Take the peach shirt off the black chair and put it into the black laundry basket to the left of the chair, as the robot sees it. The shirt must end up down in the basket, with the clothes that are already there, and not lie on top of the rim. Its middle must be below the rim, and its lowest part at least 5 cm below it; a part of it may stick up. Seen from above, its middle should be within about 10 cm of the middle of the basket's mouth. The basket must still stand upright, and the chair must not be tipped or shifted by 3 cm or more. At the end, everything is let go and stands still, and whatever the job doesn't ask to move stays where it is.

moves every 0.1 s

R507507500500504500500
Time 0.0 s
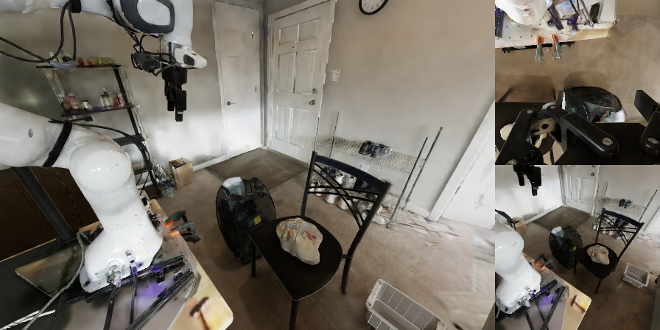C527 R433532408474596509446478581088e369475316

R514514500500507499500
R527525499499514499500
R537534498499519499500
R548544497498524498500
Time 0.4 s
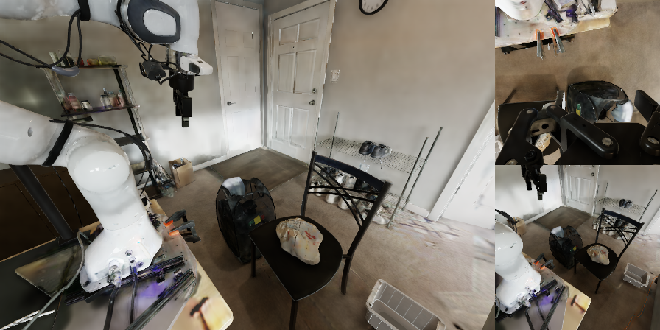C527 R440538409476596513456478587088e369474319

R555551496497528498500
R558556496497530498500
R559557496497531498500
R559557496497531499500
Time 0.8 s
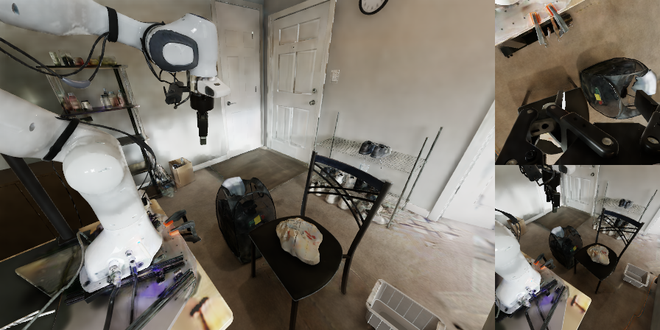C527 R457554408483597517482480596088e372469328

R559557496497531499500
R559556497497532499500
R559556498497532499500
R559557499497532499500
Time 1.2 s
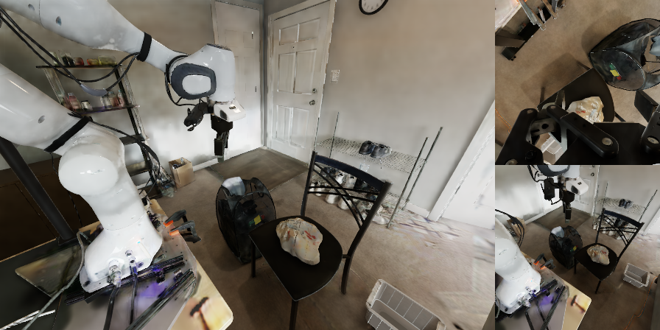C527 R475571406492598519512482598088e383463339

R559557500498532500500
R559558501498532500500
R559558502498531500500
R561557504498531500500
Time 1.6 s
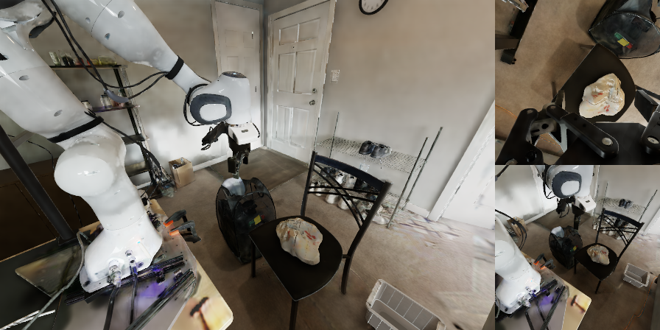C527 R491588404500598518542483589088e401459350

R563557506498531500500
R565558506498532500500
R565559506498532500500
R566560506499532500500
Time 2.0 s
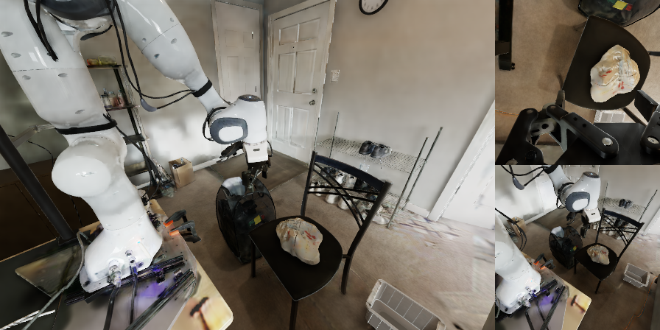C527 R508604403507599516567484572088e423462360

R567561505498531499500
R564558504498531499500
R560556502498531499500
R553550503498531498500
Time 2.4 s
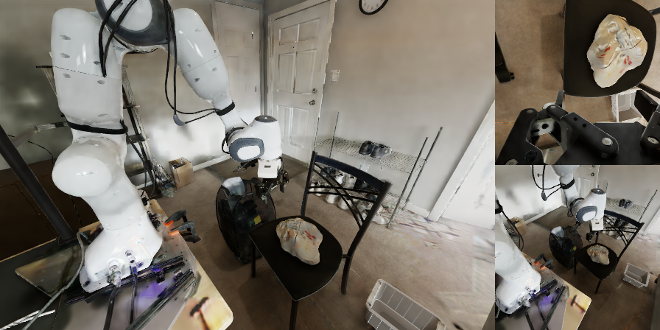C527 R524620402512599511586484548088e443471369

R547546504497531498500
R541542505497530497500
R539541505497529497500
R543552505498520498500
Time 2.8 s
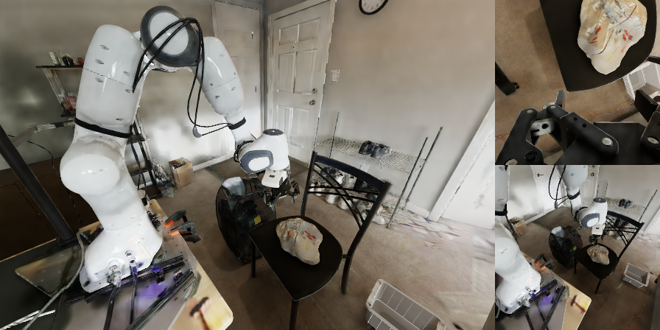C527 R534632402516599505596484522088e453482379

R548564504499512498500
R550577502500507499500
R549587501500505499500
R543586504501503499500
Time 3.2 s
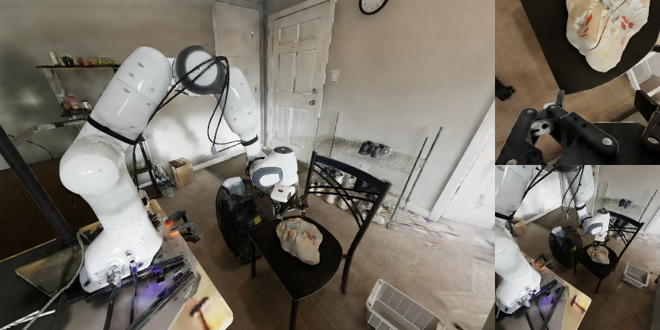C527 R545652401516599501597484515088e465499385

R537582507
R530569509
R526558510
R521543510
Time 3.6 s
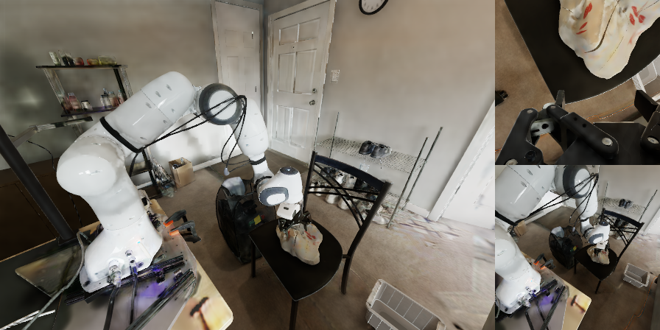C527 R551672401516599501598484515088e473517387

R518532509
R514519508
R511510507
R508504506
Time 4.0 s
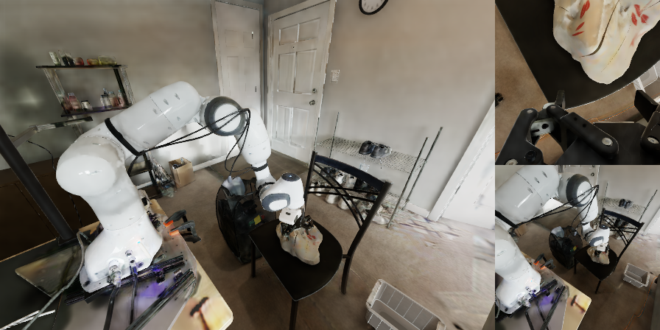C527 R553678402517599501597483515088e475525387

R506502505
R504501503
R502502501
hold
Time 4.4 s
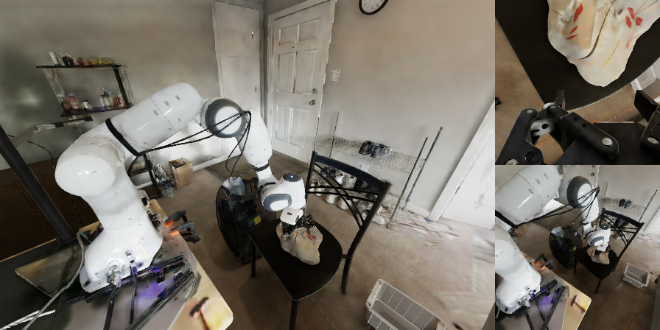C527 R555678403518598503597482514088e476525386

R499501500
R498501500
hold
hold
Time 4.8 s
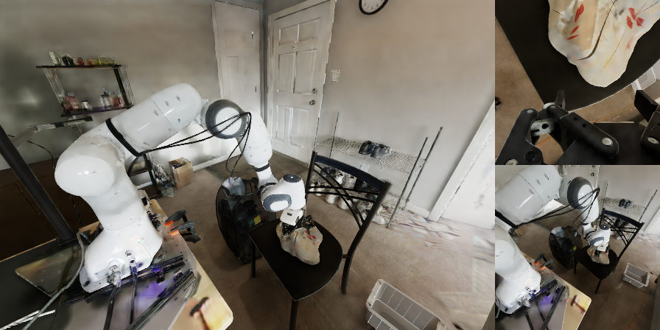C527 R555679403518598503597482514088e476526386

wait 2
R497508512500499500500
R495517523500497500500
R495519526500497500500
R497530526499497500500
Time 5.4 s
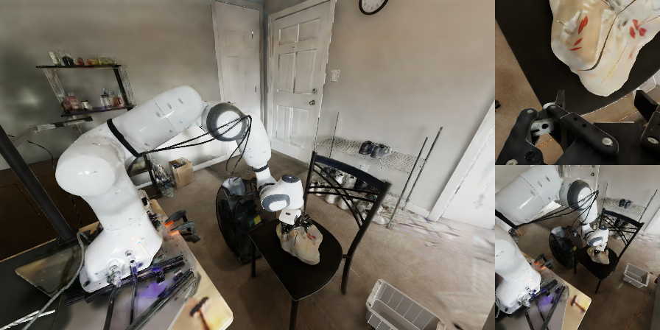C527 R553682408517598504597482517088e476529388

R501538522499497500500
R504535516
R508540510
R510540505
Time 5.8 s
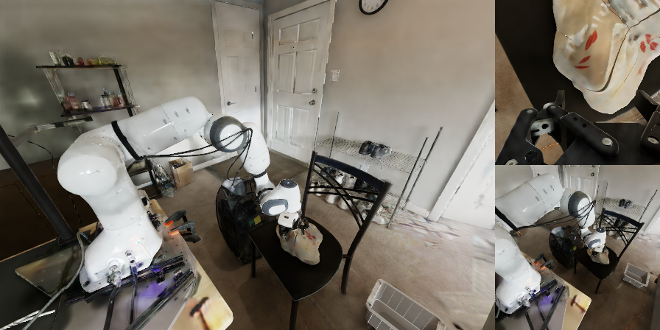C527 R553691412517599505597483520088e475538390

R511538504
R511528502
R511524501
R511521500
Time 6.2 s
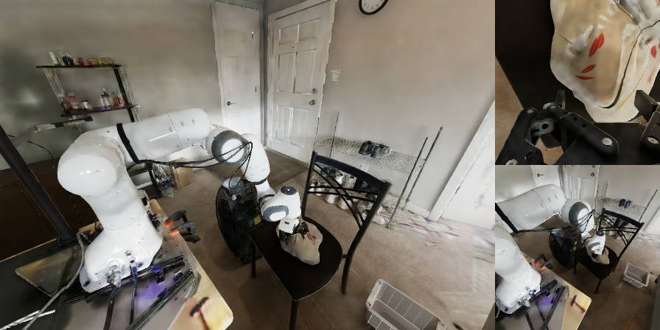C527 R554701414517598505596483520088e475549390

R510519500
R509517499
R508515499
R507514499499503499500
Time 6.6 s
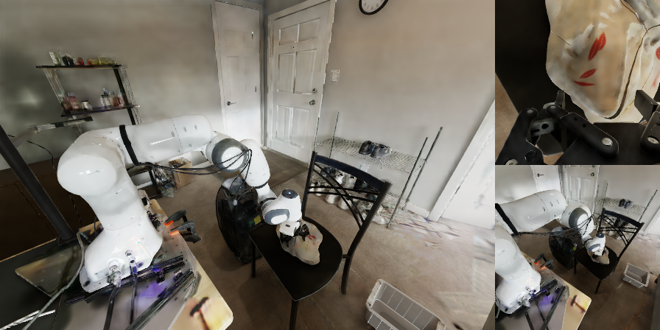C527 R555705414517598505596483520088e474554389

R506512499
R506512498
R505512498
R505509498
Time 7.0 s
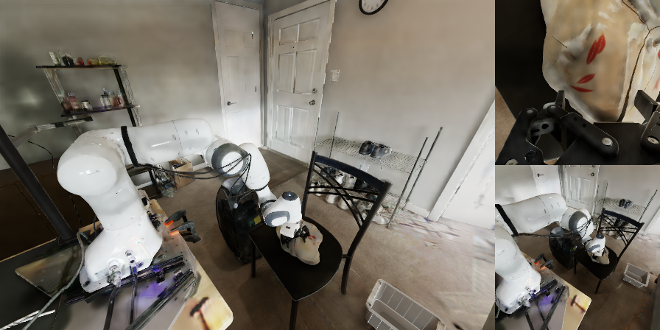C527 R556708414518598505596482520088e474558389

R504507497
R502505497
R502504497
R501504497
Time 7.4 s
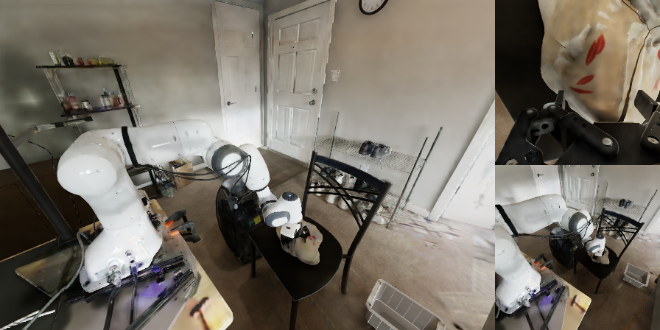C527 R557708414518598506596482519088e474559388

R501504497
R501504497
R501504497
R500503498
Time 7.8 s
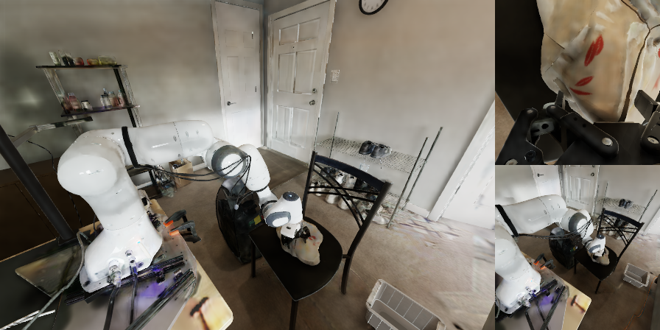C527 R557708414517598505597482518088e474559388

R500503498
R500502498
R500502498
R500502498
R500502498
R500502498
R500502498
R500502498
R500502498
R500502498
R500502498
R500502498498500500460
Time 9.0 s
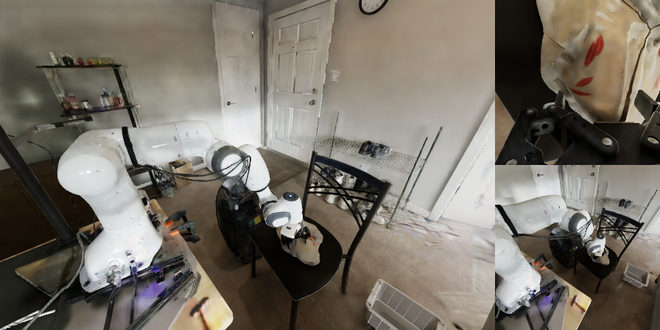C527 R557709414517598505597482518088e474560388

R500502498498500500460
R500502499499500500460
R500502499499500499460
R496504499499499500460
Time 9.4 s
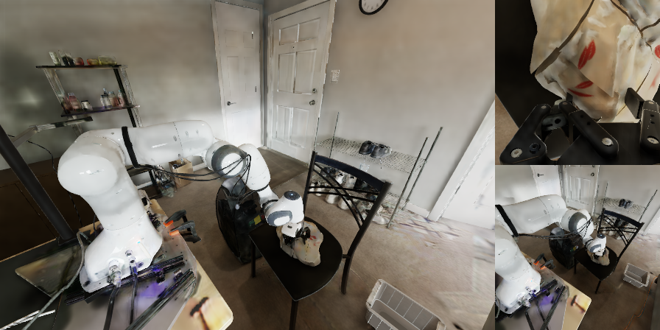C527 R558707414517598504597483517069e474559389

R495506498499498499460
R496506498499498499460
R496506498499499499460
R496506498499499499460
